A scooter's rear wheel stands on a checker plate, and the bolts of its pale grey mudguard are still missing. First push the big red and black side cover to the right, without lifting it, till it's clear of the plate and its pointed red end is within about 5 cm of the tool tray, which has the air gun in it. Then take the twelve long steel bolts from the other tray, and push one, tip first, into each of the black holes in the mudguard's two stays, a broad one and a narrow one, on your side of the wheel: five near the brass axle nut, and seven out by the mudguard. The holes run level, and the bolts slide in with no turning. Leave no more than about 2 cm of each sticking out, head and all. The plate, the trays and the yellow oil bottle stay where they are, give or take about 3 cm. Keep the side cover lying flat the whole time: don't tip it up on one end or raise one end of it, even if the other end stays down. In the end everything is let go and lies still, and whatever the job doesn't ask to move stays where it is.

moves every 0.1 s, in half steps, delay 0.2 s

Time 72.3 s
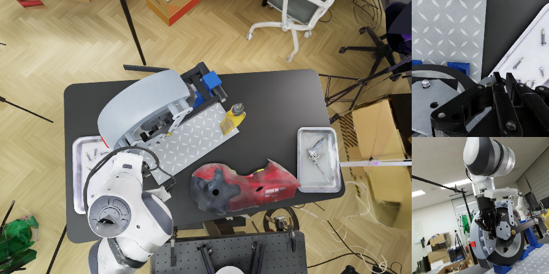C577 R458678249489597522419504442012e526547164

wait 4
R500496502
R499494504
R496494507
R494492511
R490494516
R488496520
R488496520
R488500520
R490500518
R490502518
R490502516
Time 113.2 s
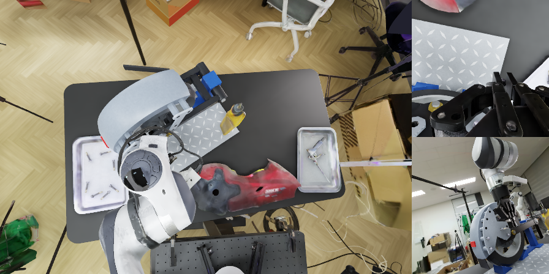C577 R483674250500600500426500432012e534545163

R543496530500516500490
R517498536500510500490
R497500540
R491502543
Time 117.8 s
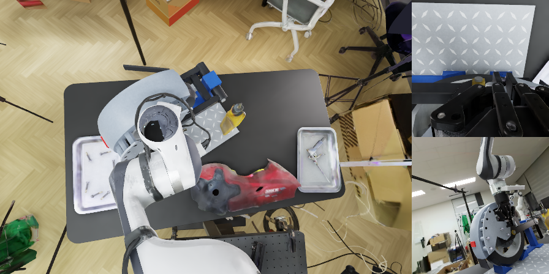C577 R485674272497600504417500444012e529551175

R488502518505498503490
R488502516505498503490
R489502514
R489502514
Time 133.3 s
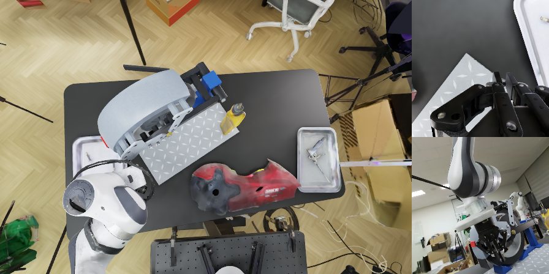C577 R460697239513599503405512529012e511555169

R591444522505446495490
R589444525505446495490
R587444531505446495490
R585444535505446495490
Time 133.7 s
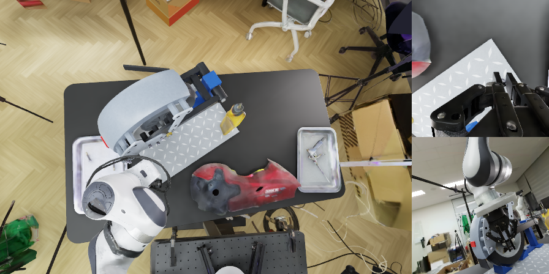C577 R473691242514599507401514503012e520550166

R584446539507446495490
R581446542507446495490
R580448544507446495490
R579448544507446495490
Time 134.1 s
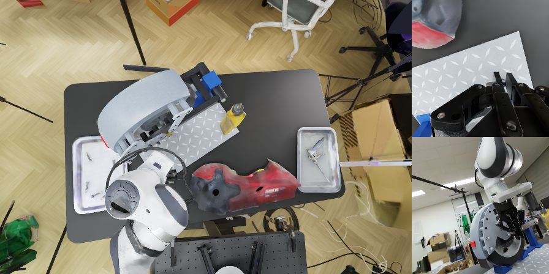C577 R484685246514598511403516480012e527547164

R576448547507452495490
R575448551507458495490
R560450562507472497490
R545456573507482497490
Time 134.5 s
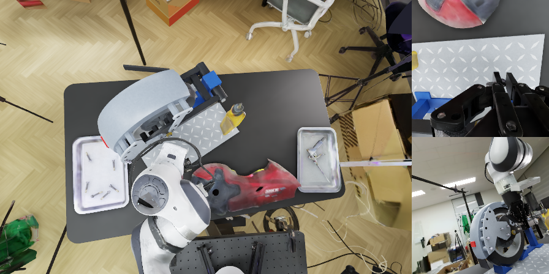C577 R496679253512598517413518454012e534544162

R526466559505490497490
R502474564504496499490
R488482563
R486488566
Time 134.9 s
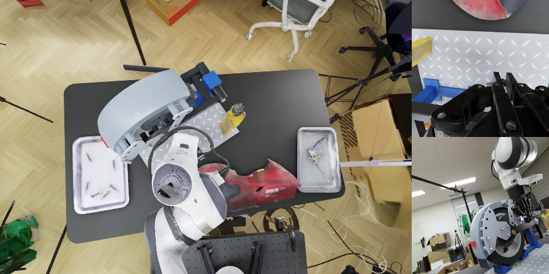C577 R504674261510597520418520446012e537544161

R488494563
R488496557
R489498549499500494490
R488496545497500493490
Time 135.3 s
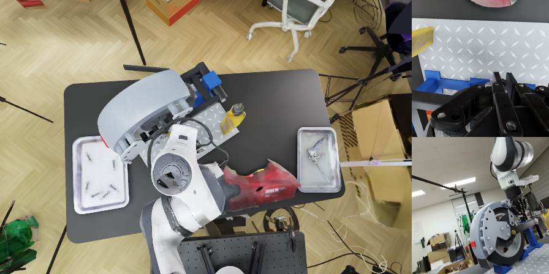C577 R502673267509597521418519446012e535545163

R490496535
R489494532
R487494532
R486494528
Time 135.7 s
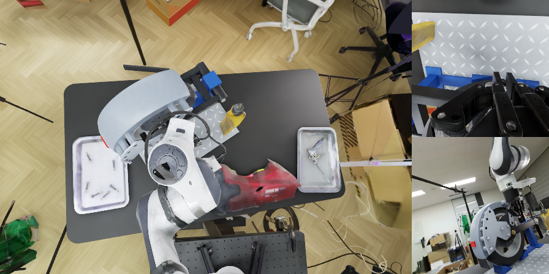C577 R501673270510597521419520446012e533546166

R486494526
R489494524
R491494521
R492494519
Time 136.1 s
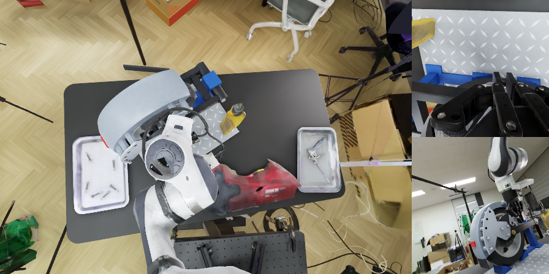C577 R500673272510597521419520446012e532547167

R492494517
R495494515
R495494515
R495494513
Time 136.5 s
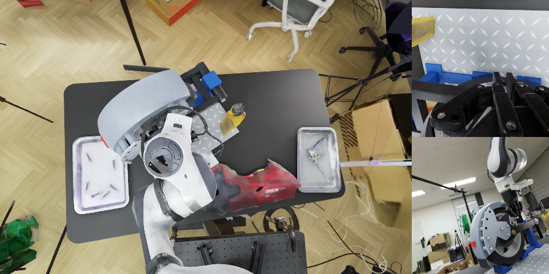C577 R499673273510597521419520446012e531547168

R495494513
R496496509
R501500506
hold
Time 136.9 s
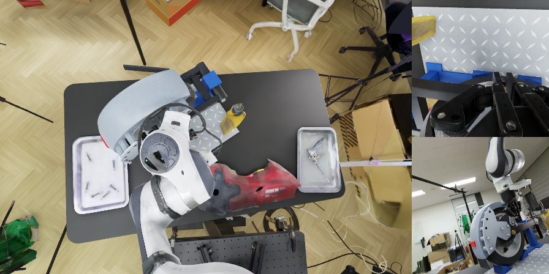C577 R499672274511597521419521445012e530547169

hold
hold
hold
hold
